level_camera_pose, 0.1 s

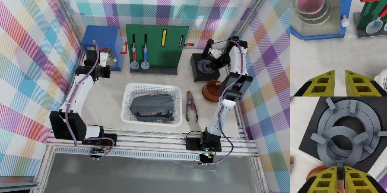R 446 811 632, -16 97 20, 86 4 51, 8. L -226 732 550, 10 76 64, 99 0 -15, 14. Camera 944, 0 89 46, 100 0 0
R611703408484597520586504551008 L444683388510576564599500485014

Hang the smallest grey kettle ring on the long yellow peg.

R609686404484595527586501551000
